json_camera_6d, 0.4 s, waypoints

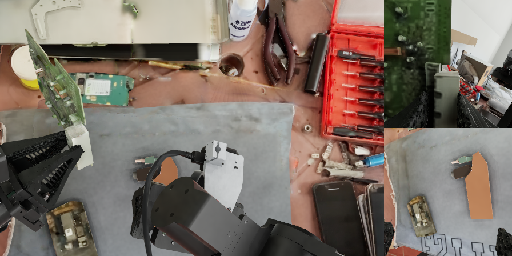R -29 100 736, -44 -17 88, 84 26 47, 90. L -146 22 678, 79 -60 12, 57 64 -51, 25. Camera 872, 8 -29 -95
{"right": {"position": [-0.029, 0.100, 0.736], "rotation": [0.311, -0.950, -0.023, 0.842, 0.264, 0.471], "gripper": 0.090}, "left": {"position": [-0.146, 0.022, 0.678], "rotation": [-0.228, -0.472, -0.852, 0.570, 0.644, -0.510], "gripper": 0.025}}

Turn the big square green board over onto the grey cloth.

{"right": {"position": [-0.049, 0.089, 0.695], "rotation": [0.458, -0.865, 0.205, 0.533, 0.452, 0.715], "gripper": 0.090}, "left": {"position": [-0.146, 0.022, 0.679], "rotation": [-0.228, -0.474, -0.851, 0.570, 0.643, -0.511], "gripper": 0.000}}
